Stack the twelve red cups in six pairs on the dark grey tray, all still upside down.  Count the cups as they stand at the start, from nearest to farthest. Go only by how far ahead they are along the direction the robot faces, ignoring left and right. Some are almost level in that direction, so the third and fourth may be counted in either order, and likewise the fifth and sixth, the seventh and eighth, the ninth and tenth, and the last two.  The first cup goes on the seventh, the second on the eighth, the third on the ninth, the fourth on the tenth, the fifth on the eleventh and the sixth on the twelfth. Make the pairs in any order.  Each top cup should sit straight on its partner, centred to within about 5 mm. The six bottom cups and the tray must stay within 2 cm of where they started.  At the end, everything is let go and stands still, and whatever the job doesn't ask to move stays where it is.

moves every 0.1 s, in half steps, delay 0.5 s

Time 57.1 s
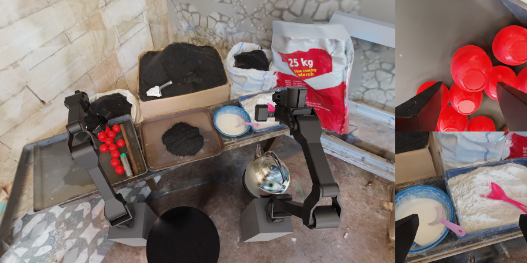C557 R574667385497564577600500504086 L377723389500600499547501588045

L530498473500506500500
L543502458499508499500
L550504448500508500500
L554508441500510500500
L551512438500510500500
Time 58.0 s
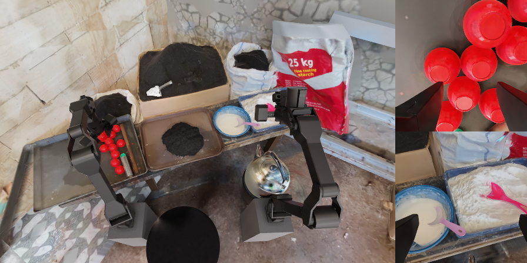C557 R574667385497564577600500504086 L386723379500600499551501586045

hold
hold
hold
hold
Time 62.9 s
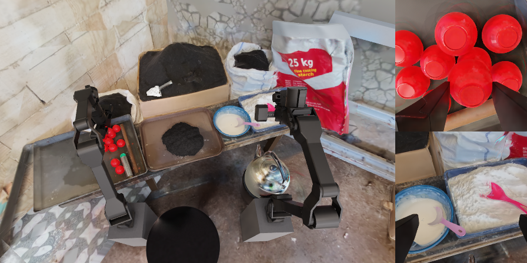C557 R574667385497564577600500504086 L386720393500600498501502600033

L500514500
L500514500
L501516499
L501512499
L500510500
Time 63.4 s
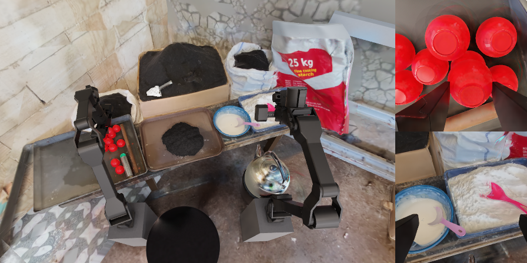C557 R574667385497564577600500504086 L385723395500600499501501600033

L500504500500500500513
L500502500499500501513
L501500499499500501508
L500496500
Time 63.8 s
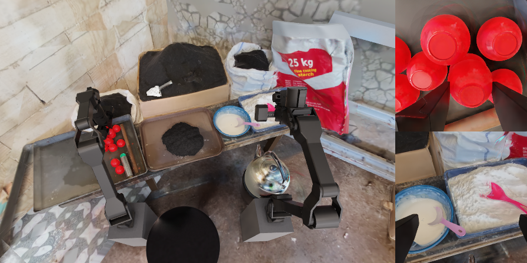C557 R574667385497564577600500504086 L385725395500600499501501600033

L501490499
L500482500
L500480497
L500478494
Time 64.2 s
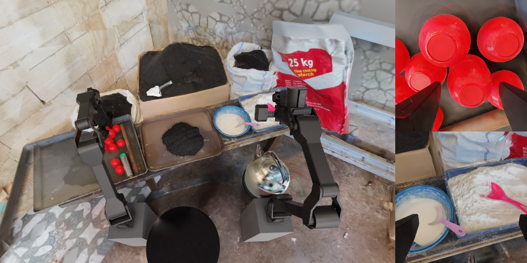C557 R574667385497564577600500504086 L385726395500600499501501600047

L503482492
L503484489
L503492492
L501498496
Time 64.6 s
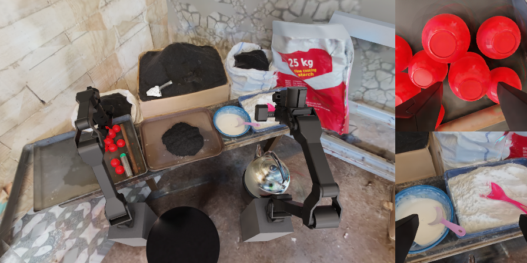C557 R574667385497564577600500504086 L385724395500600499502501600046

hold
hold
hold
L500502494500502500500
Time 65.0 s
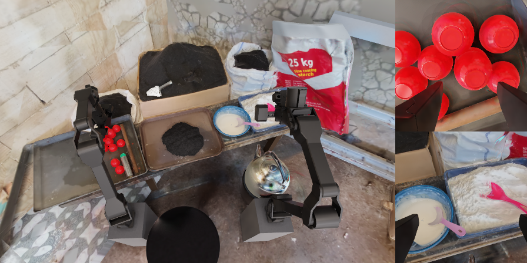C557 R574667385497564577600500504086 L386720393500600499502501600046

L506502477500506500500
L513506456500510500500
L517510441499512499500
L520514435499512499500
L517514441500510500500
L513510459500506500500
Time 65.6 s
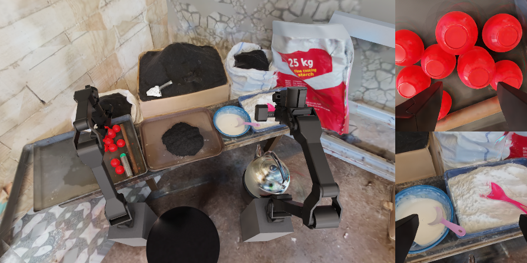C557 R574667385497564577600500504086 L386720393500600499502501600046

L504504482
hold
hold
hold
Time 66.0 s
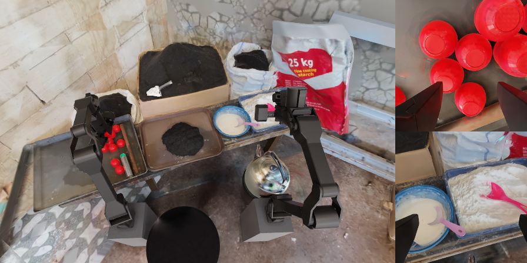C557 R574667385497564577600500504086 L389722381500600498510502599046

hold
L503508497
L504516493
L503520492
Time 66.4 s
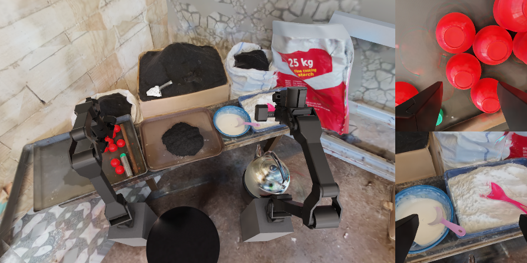C557 R574667385497564577600500504086 L391722377500600498512502599046

L500520494
L500520497
L501522499
L500522500
L500520500
L501514499
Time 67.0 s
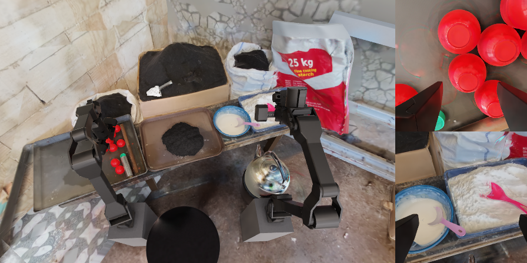C557 R574667385497564577600500504086 L391725376500600498512502599046

L501508499
L500506500500500500485
L500502500500500500485
L501502499500500500495
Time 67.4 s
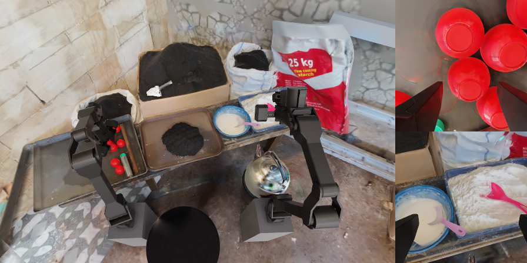C557 R574667385497564577600500504086 L391729376500600499512501599046

hold
L500496497
L499488499
L500478500
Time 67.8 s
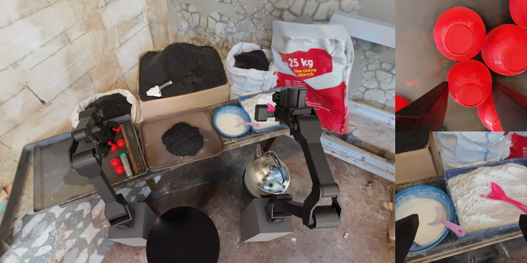C557 R574667385497564577600500504086 L391730376500600499512501599035

L500474500
L501474501
L500474503
L500474506
